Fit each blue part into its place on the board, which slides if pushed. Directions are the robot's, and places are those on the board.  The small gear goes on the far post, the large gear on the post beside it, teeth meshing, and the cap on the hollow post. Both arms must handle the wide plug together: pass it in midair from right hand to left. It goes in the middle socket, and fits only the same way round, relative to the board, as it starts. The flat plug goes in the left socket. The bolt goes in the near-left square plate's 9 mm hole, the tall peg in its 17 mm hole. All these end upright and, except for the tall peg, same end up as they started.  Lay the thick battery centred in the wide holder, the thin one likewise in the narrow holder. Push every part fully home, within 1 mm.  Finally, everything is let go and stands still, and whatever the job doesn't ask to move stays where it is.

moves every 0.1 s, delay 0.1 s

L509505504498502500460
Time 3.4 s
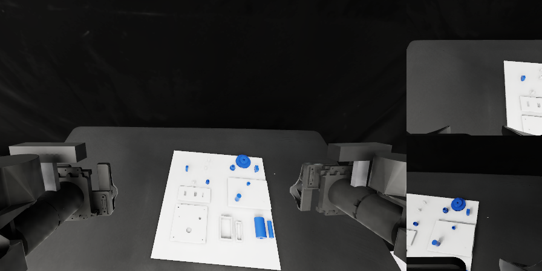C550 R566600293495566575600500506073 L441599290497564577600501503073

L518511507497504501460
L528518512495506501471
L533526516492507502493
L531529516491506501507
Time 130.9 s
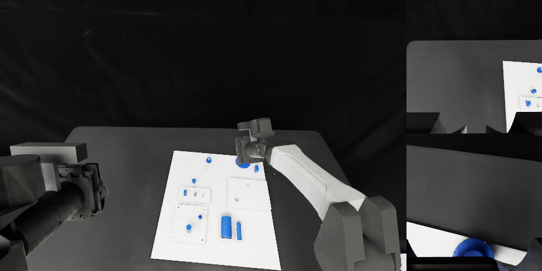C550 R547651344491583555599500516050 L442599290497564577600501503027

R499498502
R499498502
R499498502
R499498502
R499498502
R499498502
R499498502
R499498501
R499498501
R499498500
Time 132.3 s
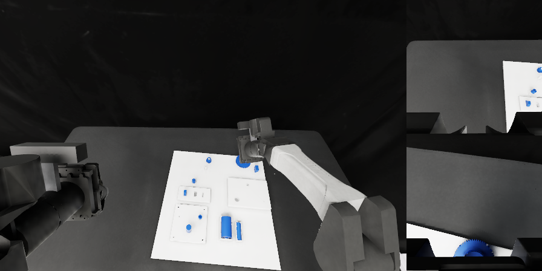C550 R547651345490583556599500517030 L442599290497564577600501503027

R500500499500500500491
R500500499500500500491
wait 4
R499489499
R498478499
R496460500
R492445504504500500490
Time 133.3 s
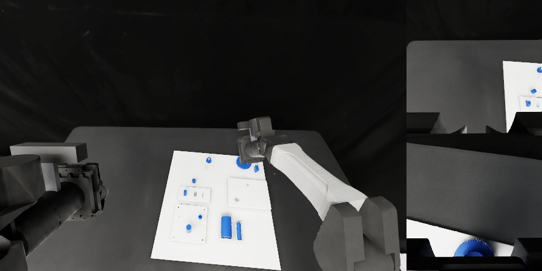C550 R547648343491585552599500517030 L442599290497564577600501503027

R479449502506497501490
R468459497506494501490
R471470493505495501490
R468473492506494502490
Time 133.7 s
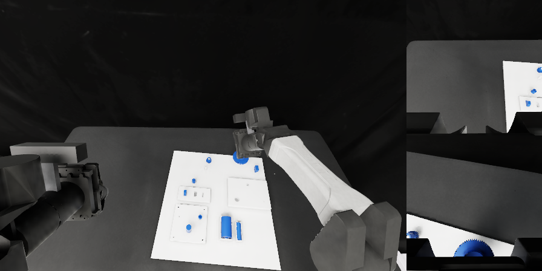C550 R540641343488584553598500522030 L442599290497564577600501503027

R467474492507494502490
R472475492506495502490
R468480487505494502490
R466485486504493502490
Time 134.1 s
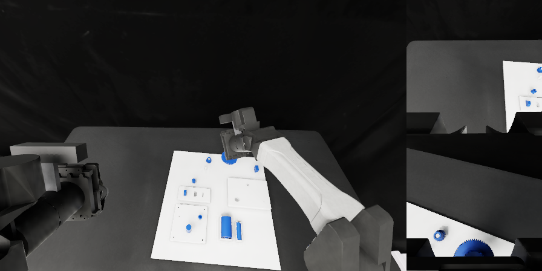C550 R528638341483582555596500530030 L442599290497564577600501503027

R471487486503494501490
R469487486504493502490
R470487488504493502490
R473488487503494502490
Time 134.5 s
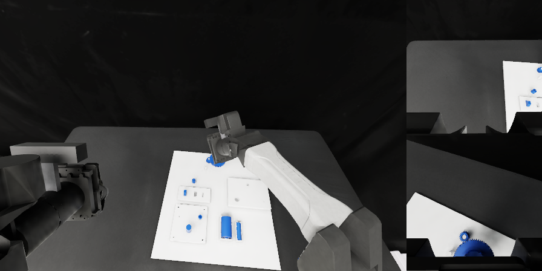C550 R515639337477580555592500539030 L442599290497564577600501503027

R479492489503495501490
R485497492503497501490
R492501492502498501490
R497500494
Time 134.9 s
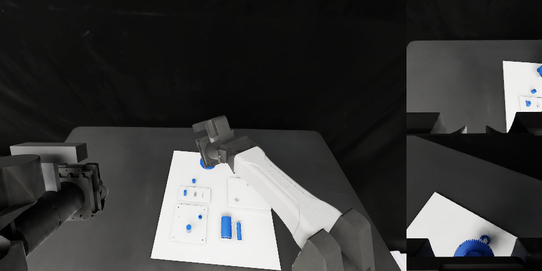C550 R508641336473579556590501544030 L442599290497564577600501503027

R500499494
R501498496
R501499496
R501500495
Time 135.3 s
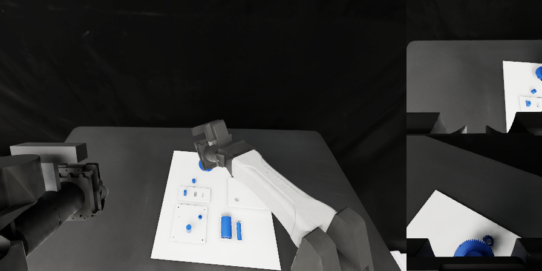C550 R507643335472578556590501544030 L442599290497564577600501503027

R501501495
R501502495
R501499495
R502497496
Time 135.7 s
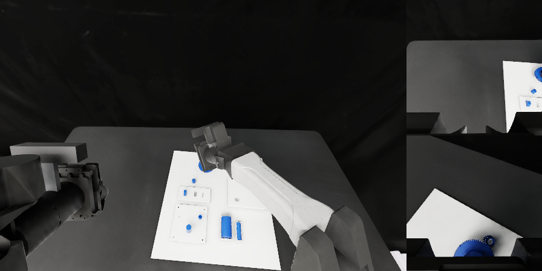C550 R507645335472578556590501544030 L442599290497564577600501503027

R502496495
R502496496
R502496496
R502496496
R501494497
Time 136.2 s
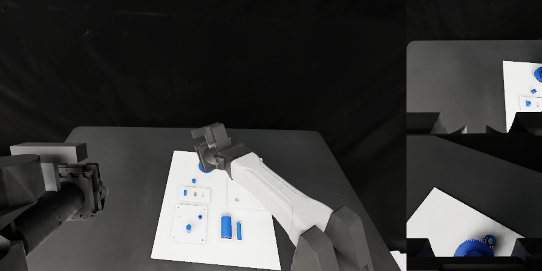C550 R508646335473579555590501544030 L442599290497564577600501503027

R500491499
R500490499
R500491500
R500494500
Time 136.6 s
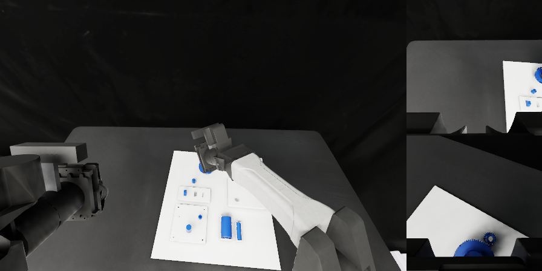C550 R508645334472578556590501544030 L442599290497564577600501503027

hold
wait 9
R502504501500498499490
R504507501500497499490
R504509501500497499490
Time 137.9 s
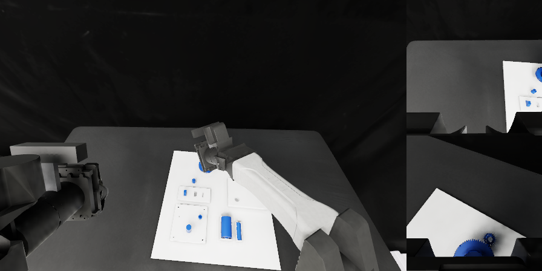C550 R507644334472578556590501544030 L442599290497564577600501503027

R504509502
R503507503
R503506504
R503507504
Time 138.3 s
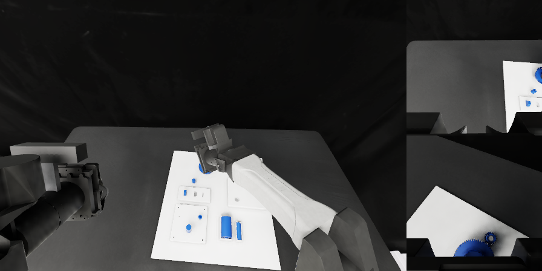C550 R507645334472578556590501544030 L442599290497564577600501503027

R503508504499498499490
R503510504497498498490
R502510505496498498490
R501510508497498498490
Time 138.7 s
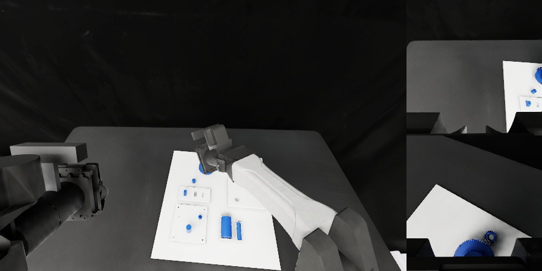C550 R508645333472580554589501545030 L442599290497564577600501503027

R499511511
R501514508
R502516506498498498490
R502515506498499498490
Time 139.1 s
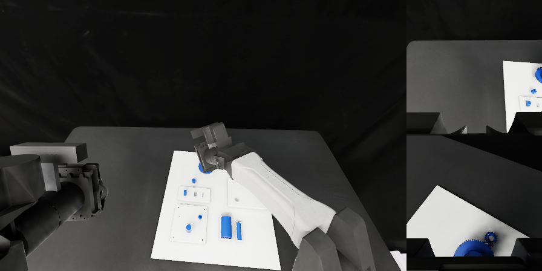C550 R507644334472579554589501545030 L442599290497564577600501503027

R502515506
R502514507
R502512505
R500507503
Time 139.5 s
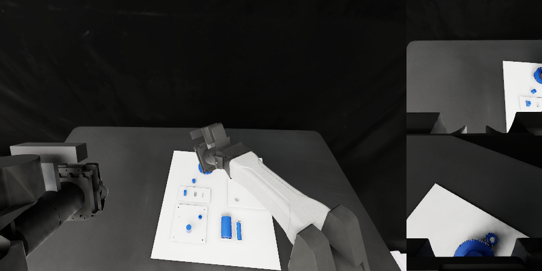C550 R507647335472580553589500546030 L442599290497564577600501503027

R501505501
R501502501
hold
hold
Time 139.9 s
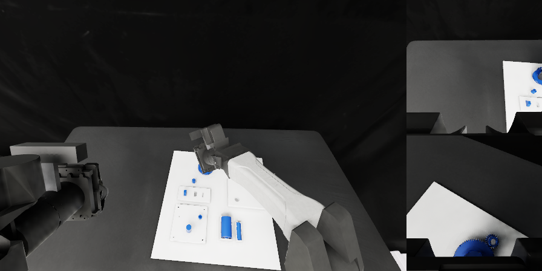C550 R507648335472581552589500546030 L442599290497564577600501503027

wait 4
R500502501499500500490
R499505501498500499490
R499507501
R499508500
R500507499
